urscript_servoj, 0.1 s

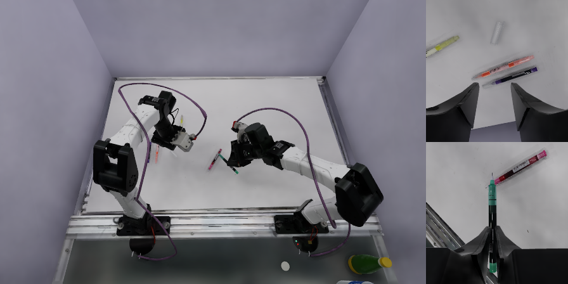R joints 40 79 47 -14 -18 21, 223 -31 105, 29 66 -69, 52 -72 -47, 9. L joints -16 98 82 -72 8 101, 316 228 115, -2 -15 -99, -89 45 -5, 44. Camera -167 45 951, 49 -1 -87, -1 -100 0
servoj([0.6927, 1.3766, 0.8185, -0.2450, -0.3217, 0.3708]) # right
rq_move(229) # right
servoj([-0.2794, 1.7100, 1.4229, -1.2599, 0.1454, 1.7640]) # left
rq_move(125) # left

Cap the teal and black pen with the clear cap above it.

servoj([0.6955, 1.3441, 0.8282, -0.2171, -0.3482, 0.3611]) # right
rq_move(255) # right
servoj([-0.3361, 1.7433, 1.3720, -1.2173, 0.1006, 1.8388]) # left
rq_move(123) # left
